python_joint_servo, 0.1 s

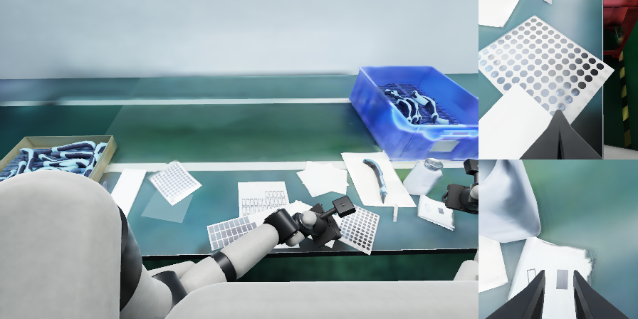R joints -3 23 37 -81 -5 50 -31, 492 -577 62, 57 -22 -79, -33 -94 2, 25. L joints -2 6 -51 -87 -14 24 -32, 408 -218 34, 14 -79 -59, -99 -17 0, 0. Torso joints 683. Base. Camera 63 62 653, 72 0 -70, 0 -100 -1
right.servo_j([-0.051, 0.401, 0.653, -1.409, -0.084, 0.864, -0.544])
right.gripper.move(0.025)
left.servo_j([-0.038, 0.101, -0.893, -1.522, -0.252, 0.424, -0.558])
left.gripper.move(0.000)
torso.move(0.683)
base.move(0.000, 0.000, 0.000)

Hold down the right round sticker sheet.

right.servo_j([0.044, 0.357, 0.662, -1.580, -0.084, 0.959, -0.544])
